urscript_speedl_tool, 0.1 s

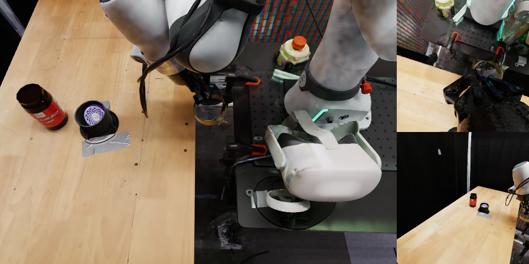R 16 519 373, 38 92 12, 29 0 -96, 4. Camera 621, 0 89 46, 100 0 0

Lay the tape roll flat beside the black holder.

speedl(in_tool([-0.120, 0.017, -0.054, 0.02, -0.06, 0.02]), a=5)
rq_move(254)
